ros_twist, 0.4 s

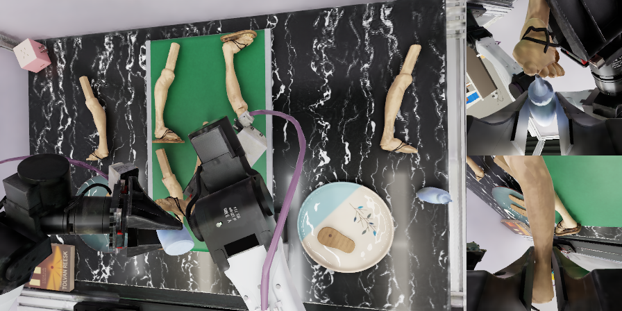R 383 -22 196, 3 52 -85, -55 -70 -45, 20. L 333 -14 294, -8 -86 -51, 86 -32 39, 30. Camera 453 -198 705, -1 20 -98, -1 -98 -20

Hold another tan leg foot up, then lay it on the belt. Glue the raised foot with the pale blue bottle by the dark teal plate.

right_twist: {linear: {x: -0.004, y: 0.001, z: 0.000}, angular: {x: 0.01, y: 0.00, z: 0.00}}
right_gripper: {position: 0.000}
left_twist: {linear: {x: 0.017, y: 0.128, z: -0.011}, angular: {x: 0.38, y: -0.26, z: 0.04}}
left_gripper: {position: 0.000}
